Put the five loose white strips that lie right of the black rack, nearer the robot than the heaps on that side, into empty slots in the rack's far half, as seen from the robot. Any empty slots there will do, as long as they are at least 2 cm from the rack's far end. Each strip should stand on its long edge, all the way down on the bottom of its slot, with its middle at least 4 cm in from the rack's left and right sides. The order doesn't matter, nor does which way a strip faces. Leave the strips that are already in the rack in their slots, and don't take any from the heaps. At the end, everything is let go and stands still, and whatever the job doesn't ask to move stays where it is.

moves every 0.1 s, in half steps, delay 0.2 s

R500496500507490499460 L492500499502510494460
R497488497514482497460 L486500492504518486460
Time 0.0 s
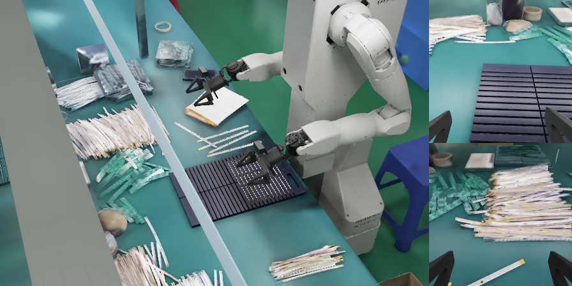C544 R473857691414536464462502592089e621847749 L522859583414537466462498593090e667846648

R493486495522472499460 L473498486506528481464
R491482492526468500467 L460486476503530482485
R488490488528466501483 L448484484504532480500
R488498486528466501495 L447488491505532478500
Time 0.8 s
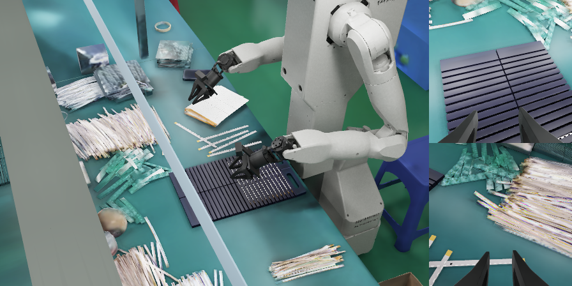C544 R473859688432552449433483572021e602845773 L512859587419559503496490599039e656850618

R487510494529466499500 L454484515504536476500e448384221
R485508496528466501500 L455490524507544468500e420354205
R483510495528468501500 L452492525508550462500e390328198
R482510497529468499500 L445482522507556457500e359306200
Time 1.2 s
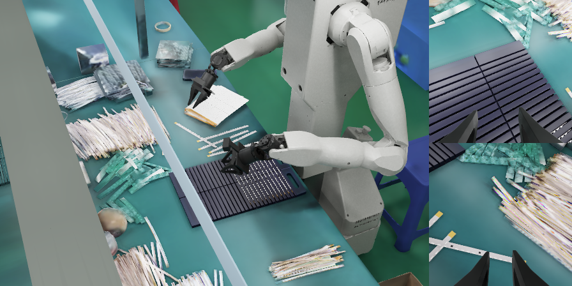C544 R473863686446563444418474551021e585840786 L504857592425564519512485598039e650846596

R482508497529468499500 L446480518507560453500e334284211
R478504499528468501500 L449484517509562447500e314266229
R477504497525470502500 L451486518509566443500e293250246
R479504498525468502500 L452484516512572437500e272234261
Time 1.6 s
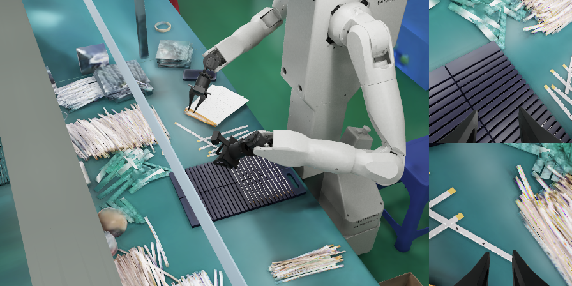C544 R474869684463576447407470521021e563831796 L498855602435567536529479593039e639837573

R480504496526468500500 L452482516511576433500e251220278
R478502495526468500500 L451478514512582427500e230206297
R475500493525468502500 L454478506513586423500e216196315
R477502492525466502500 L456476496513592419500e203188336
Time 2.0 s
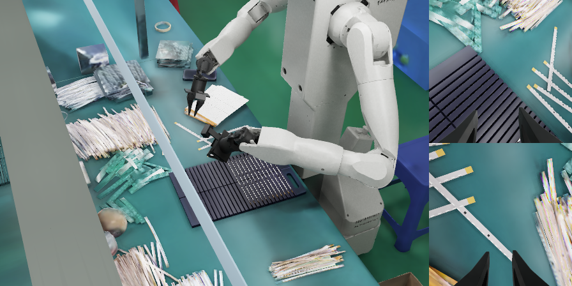C544 R474873683477586455404471494021e546824798 L493854611446569548542473587039e627830562

R477504492526466500500 L462476482511590418500e207186351
R477504492528466501500 L467474466509588417500e210184365
R477504492528464501500 L470472448505580422500e232190374
R478504491526464500500 L473470430503570427500e254196384
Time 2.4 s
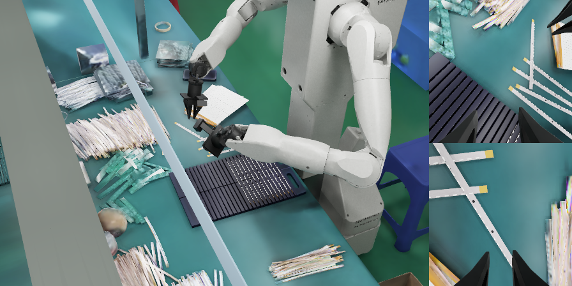C544 R473877683488593466408477469021e534819795 L491855621460570559554466577039e615823556

R476504490526464500500 L475470415499562432500e277204391
R478502486523466501500 L479468402496554437500e298214398
R485502485522468501500 L479466391494546443500e320228408
R488502486522470499500 L481466383492538449500e340242416
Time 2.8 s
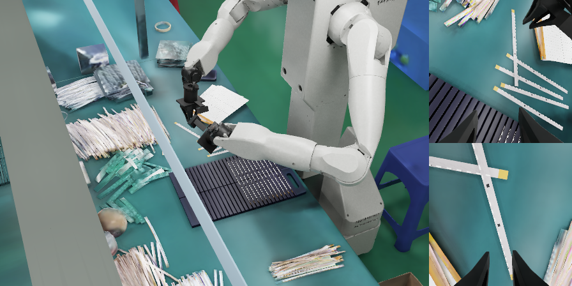C544 R472881684496598481417486446021e524817790 L490855627474571566561459568039e605817552

R488500488518476499500 L480464378491532455500e358258424
R487496486513480501500 L481464377489526459500e379276433
R489498489506490502500 L481464377489520465500e395296440
R491502492 L479462380489514469500e414316448
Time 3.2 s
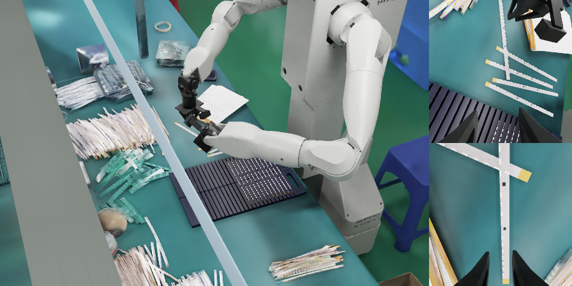C544 R472885683501600498431499427021e517817782 L490856629489572569565452559039e594806547

R494508493 L479464387489510476500e428336454
R497506497 L479464395491506481500e444360463
R501504494 L479466406491504485500e456384470
R499502493e489492495 L477468421493500491500e469408476
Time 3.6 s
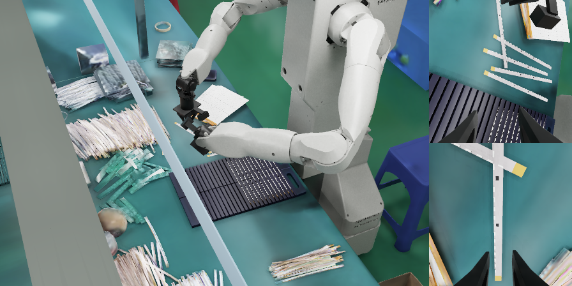C544 R470885683500600499433500426021e516817780 L490856624501573568564447556039e586794543

R497500492e489492495 L478472439493498495500e481434483
R498496495 L479474458e491460490
R489488495 L485482478
R491490496 L492492488
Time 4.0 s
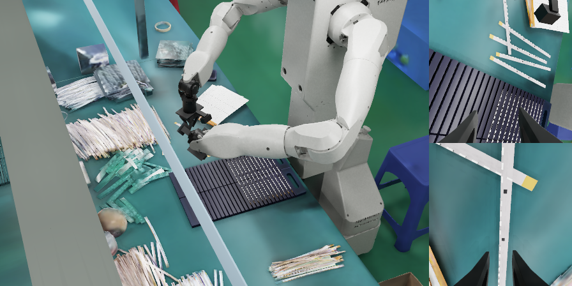C544 R473889683501600500434501425021e515817780 L489854616507574567561444556039e581783540

R494492498 L498500490
R496494498 L499500491
R499496497 L498498495
hold
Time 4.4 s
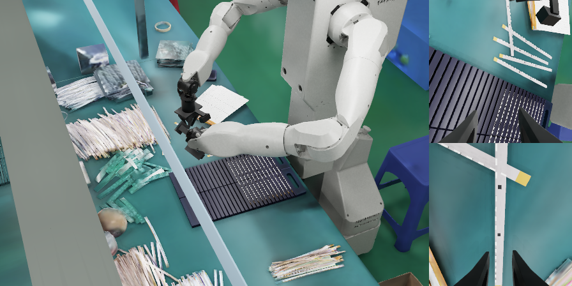C544 R471887682501600499434500425021e515817780 L487851613505575566562446557039e581781540

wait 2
R502504501
R502510501500502500500
R503516503
R504514502500502500500
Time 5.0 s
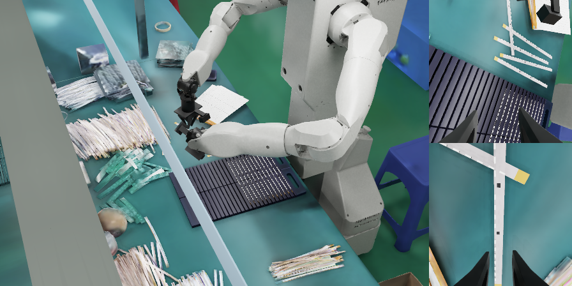C544 R471887682500600499433500426021e515817780 L487851613505575566561446557039e581781539

R503516503
R502518501
R502520501
R503516499
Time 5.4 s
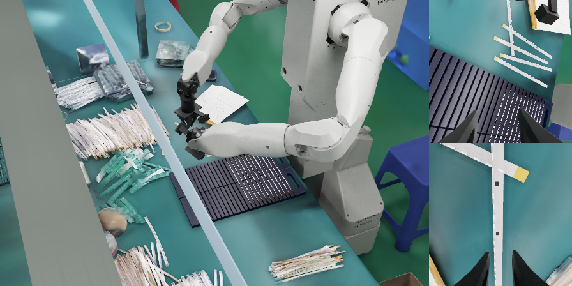C544 R470889683500600499432499427021e515817780 L487851613505575566561446557039e581781539

R503514499
R503512499
R503510499
R503510499
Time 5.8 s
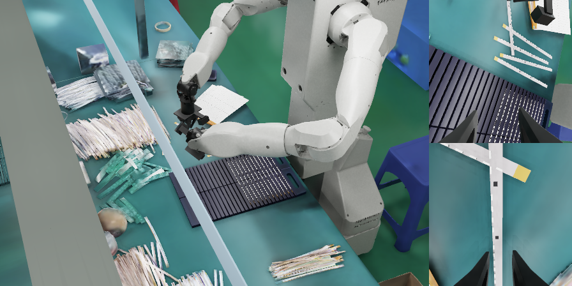C544 R470891683500600499432499427021e516817780 L487851613505575566561446557039e581781539

R502512501
R502512501
R503512499
R504512500
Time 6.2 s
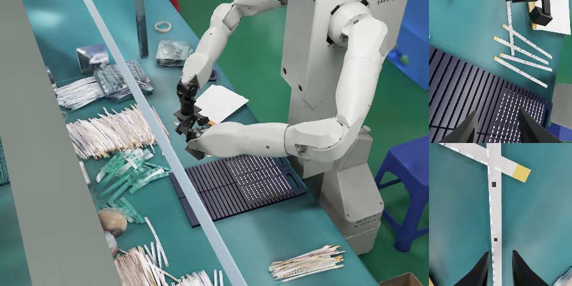C544 R470892683500600499432499427022e516818779 L487851613505575566561446557039e581781539

R503512499
R503512499
R503512499
R503510499
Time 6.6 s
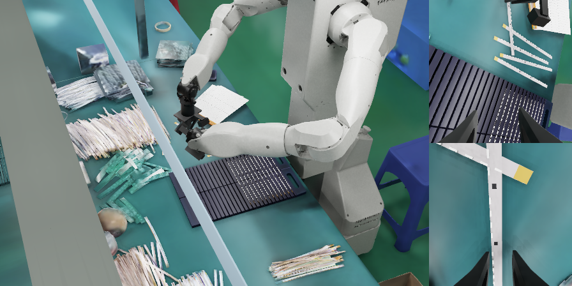C544 R470893683500600499432499427022e516818779 L487851613505575566561446557039e581781539

R504510500
R502512501
R502510501
R503508499
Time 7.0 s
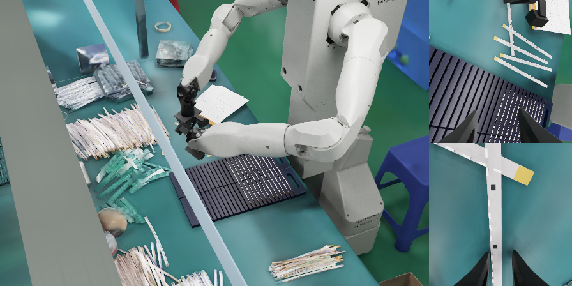C544 R470894683500600499432499427022e516819779 L487851613505575566561446557039e581781539

R500500500
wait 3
R502504501
R500506500
R500506500500500500484
R500504500500502500484
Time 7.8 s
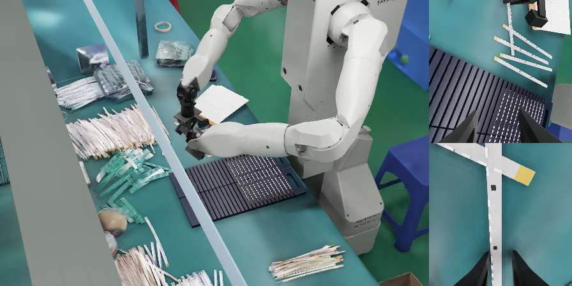C544 R470894683500600499432499427022e516819779 L487851613505575566561446557039e581781539

R497504497499502502494
R497504497
R499504497
R499504497
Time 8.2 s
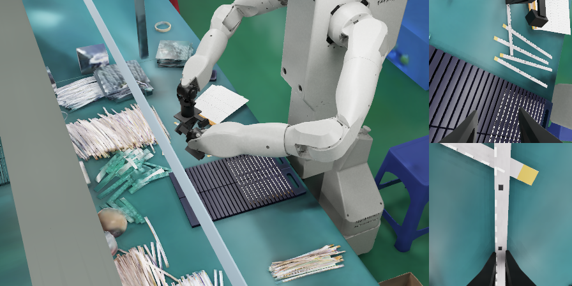C544 R470895683500600500432500427009e516819778 L487851613505575566561446557039e581781539

R499504497
R499504497
R499504497
R499504497
R499504497
R499504497
R499504497
R499504497
R499496497
R499490497 L499502502
R500474496
R502458496 L500502504
R505442483495494507500 L501504503
R500432470490492518500 L500506504
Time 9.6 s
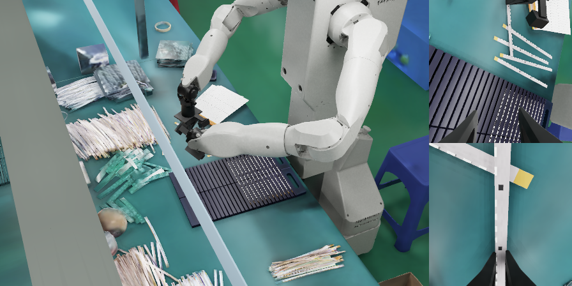C544 R471893682500600499432500427009e516819779 L487851613505575566561446557039e581781539

R501450478492494514500 L501506503
R507460468492492514500 L502506505
R507458457490490518500 L501508507
R511456455490492518500 L501506507
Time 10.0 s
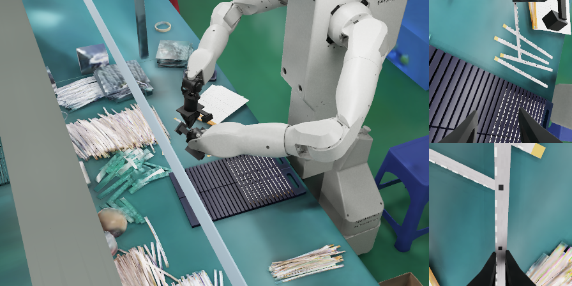C544 R471883677491599494436489424009e515817780 L487851613505575566561446557039e581781539

R514462447488490519500 L501506507
R512464437486488522500 L501506509
R515472450488490517500 L499506506
R515474444488490517500 L501506509
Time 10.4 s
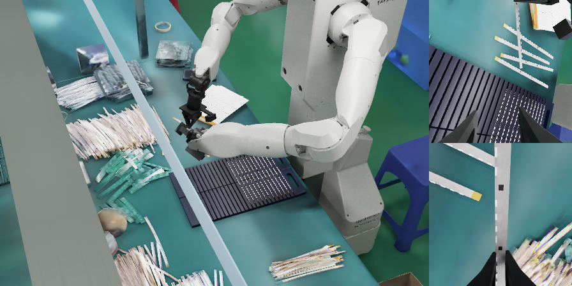C544 R471877669479597487442477422009e515817780 L487852613505575566561446557039e581781540

R512472437487488525500 L501508509
R511480455490492518500 L501506507
R518480449488490517500 L501506507
R514480443486488522500 L501508507
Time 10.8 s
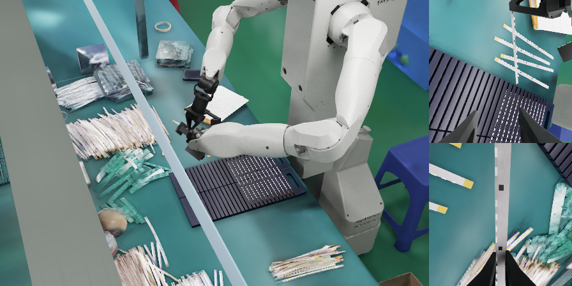C544 R473872657465590475454460421009e515819776 L487853614505575566562446557039e581782540

R512476436484486528500 L501508509
R519480434483486525500 L502508510
R516480437482486527500 L501508509
R512484446484486528500 L501508507
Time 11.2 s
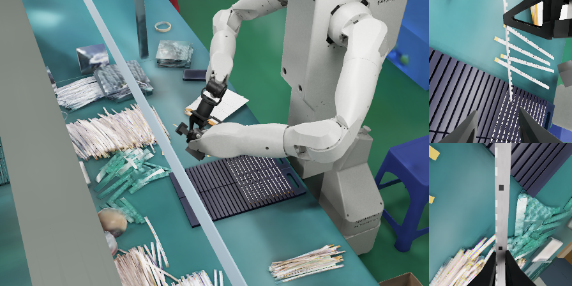C544 R474867645452579463469445422009e516822773 L487853615505575566562446557039e581782540

R511494470491492516500e515518491 L501506507
R509496478492494514500e517516496 L501506507
R507494475489490521500 L499506508
R506496481491492516500 L499506506
